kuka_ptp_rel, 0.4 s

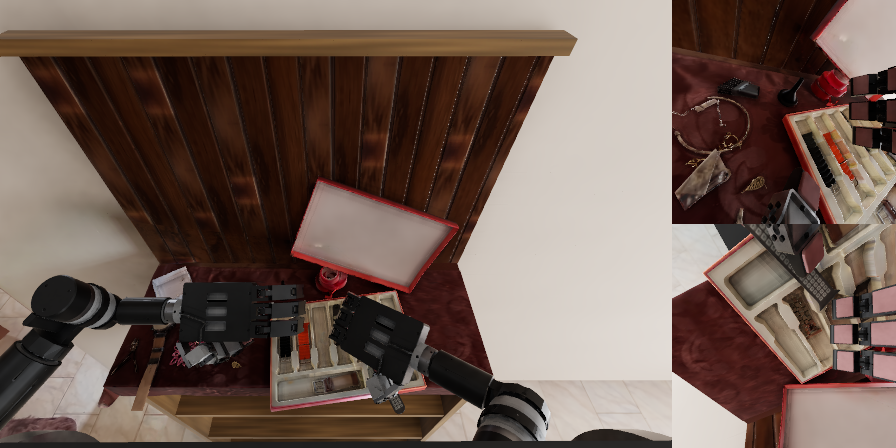R joints 98 -95 -124 -109 -157 -48 128, 386 -83 46, -16 54 -82, 99 8 -14, 63, tips -27 91 162, -20 155 180, -25 178 157, -23 197 129. L joints 51 57 128 91 51 58 106, 431 165 65, -46 -51 -73, -69 72 -7, 87, tips -27 -96 159, 5 -185 190, -4 -211 168, -5 -228 137. Torso joints 154. Base. Camera 111 0 741, 69 0 -73, 0 -100 0

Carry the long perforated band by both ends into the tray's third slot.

R: PTP_REL {A1 0.80, A2 -0.92, A3 2.43, A4 -2.78, A5 4.06, A6 -5.83, A7 -3.69}
R: GRIP(62.3)
L: GRIP(87.1)
